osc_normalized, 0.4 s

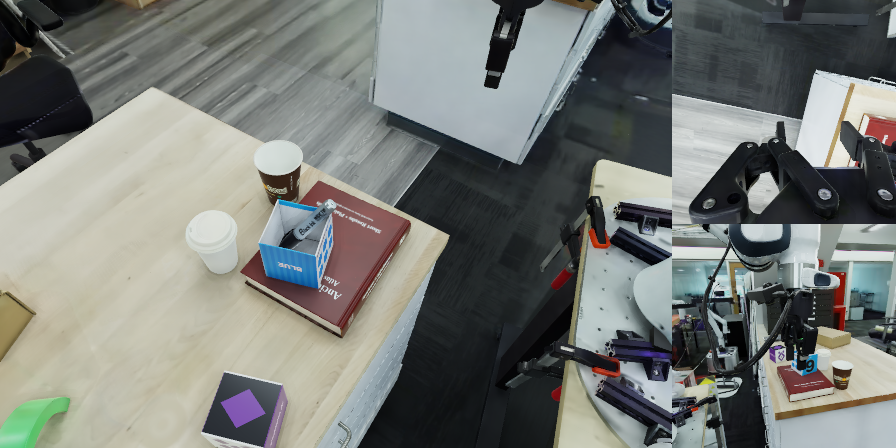R 389 -146 260, -5 -4 -100, -2 100 -4, 58. Camera 375 510 659, 24 -55 -80, -91 -40 0

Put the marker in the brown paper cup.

[0.173, 0.309, -0.054, 0.066, -0.192, 0.163, -0.13]
